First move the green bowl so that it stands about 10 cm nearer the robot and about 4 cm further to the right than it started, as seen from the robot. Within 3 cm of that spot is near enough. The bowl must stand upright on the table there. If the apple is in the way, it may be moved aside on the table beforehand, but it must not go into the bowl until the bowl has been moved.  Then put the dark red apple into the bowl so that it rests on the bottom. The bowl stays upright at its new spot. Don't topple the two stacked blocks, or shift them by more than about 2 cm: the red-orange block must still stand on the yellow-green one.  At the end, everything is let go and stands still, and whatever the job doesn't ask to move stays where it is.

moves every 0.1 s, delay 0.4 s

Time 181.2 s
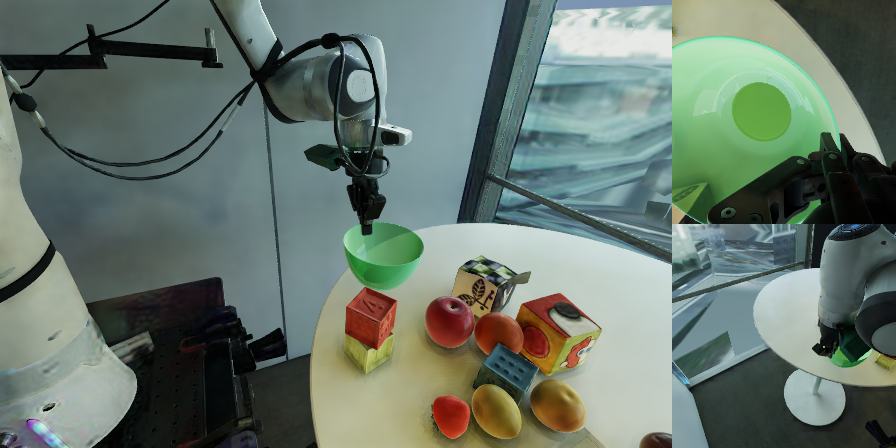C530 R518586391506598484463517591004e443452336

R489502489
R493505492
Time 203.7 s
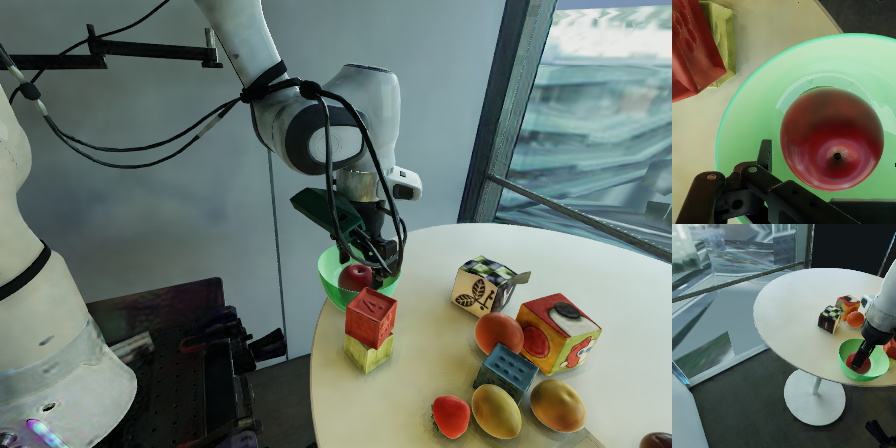C530 R515595367501600501440500580087e439449327

R500477495
R501490495
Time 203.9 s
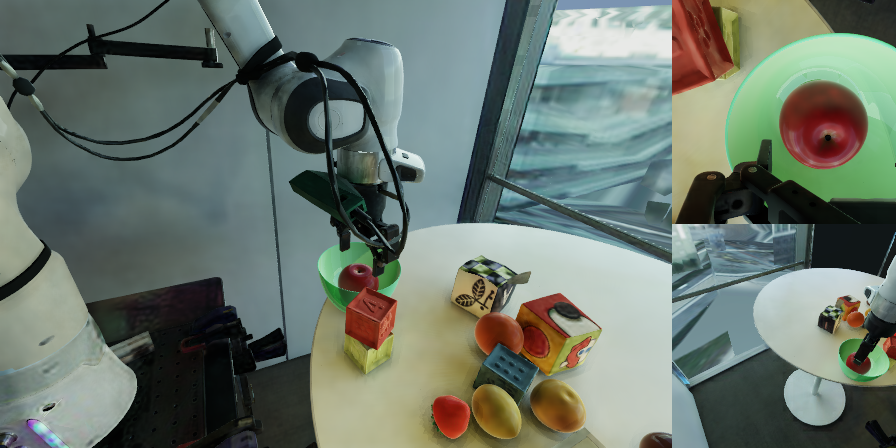C530 R515587367501600501440500580087e434447323

R502498495
R502502496497500502500
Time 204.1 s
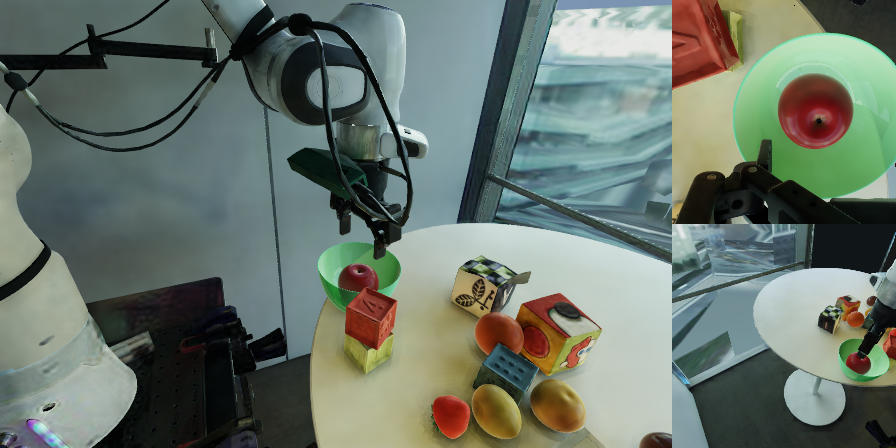C530 R514579367501600502440499580087e428445320

R503502496497500501500
R504502497
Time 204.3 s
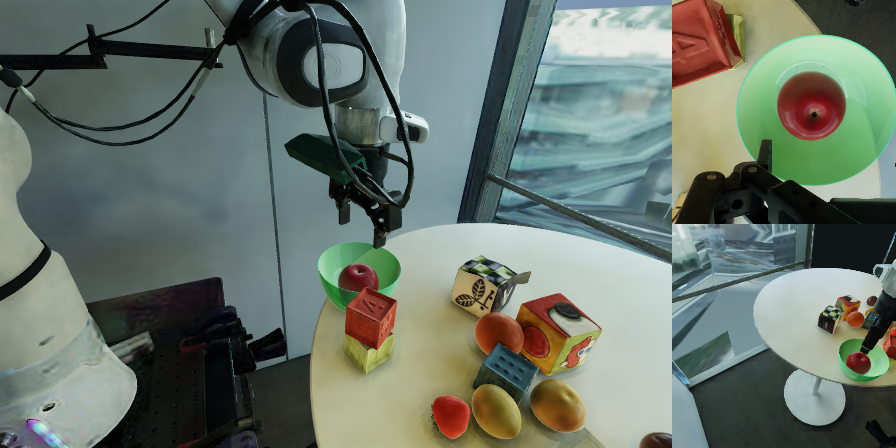C530 R514574367501600502440499580087e425445318

R505501498
R504502499
